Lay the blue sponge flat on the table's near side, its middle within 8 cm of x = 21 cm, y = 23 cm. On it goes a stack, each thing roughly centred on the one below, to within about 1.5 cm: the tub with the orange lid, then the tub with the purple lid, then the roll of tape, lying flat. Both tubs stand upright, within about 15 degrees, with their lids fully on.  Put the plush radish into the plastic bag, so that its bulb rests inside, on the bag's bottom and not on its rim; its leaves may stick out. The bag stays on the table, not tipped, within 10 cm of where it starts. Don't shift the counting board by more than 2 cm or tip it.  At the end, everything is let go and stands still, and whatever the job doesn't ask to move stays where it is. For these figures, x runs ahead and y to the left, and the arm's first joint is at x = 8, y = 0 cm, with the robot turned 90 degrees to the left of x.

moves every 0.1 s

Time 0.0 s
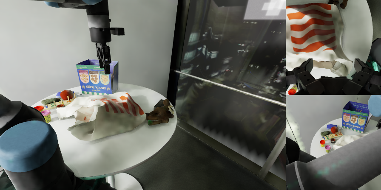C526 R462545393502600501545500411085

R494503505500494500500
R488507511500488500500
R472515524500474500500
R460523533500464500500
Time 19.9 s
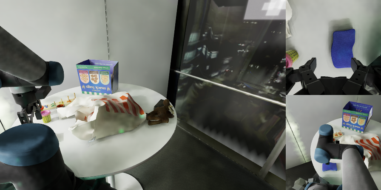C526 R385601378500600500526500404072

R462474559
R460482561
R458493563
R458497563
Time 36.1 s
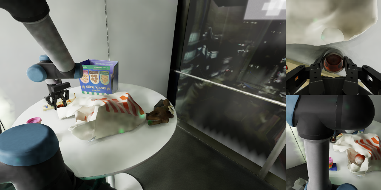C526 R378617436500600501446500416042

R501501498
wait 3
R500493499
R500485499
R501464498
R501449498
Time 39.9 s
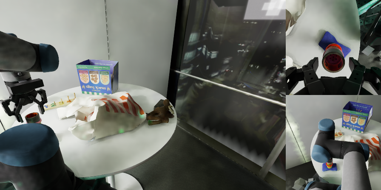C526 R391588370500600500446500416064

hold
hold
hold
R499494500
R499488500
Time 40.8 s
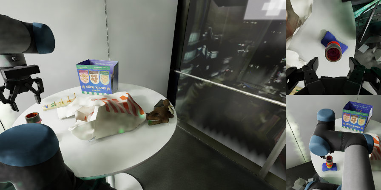C526 R390574370500600499446499416064

R500465500
R500476501
R500489500
R500495500
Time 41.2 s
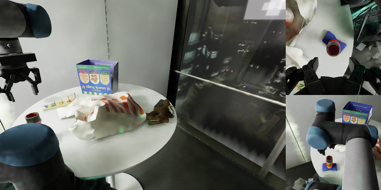C526 R390566370500600500446500416064

hold
hold
hold
hold
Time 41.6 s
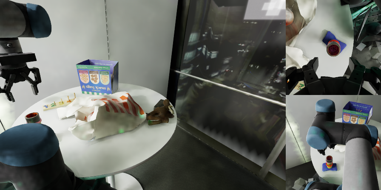C526 R390566370500600500446500416064

hold
hold
hold
hold
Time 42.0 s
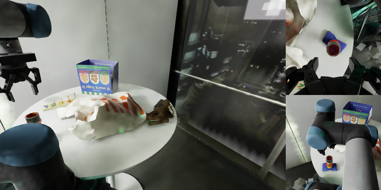C526 R390566370500600500446500416064

hold
hold
hold
hold
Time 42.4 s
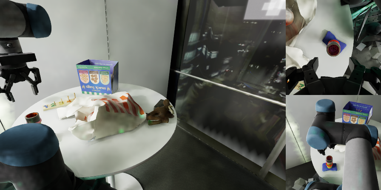C526 R390566370500600500446500416064

done
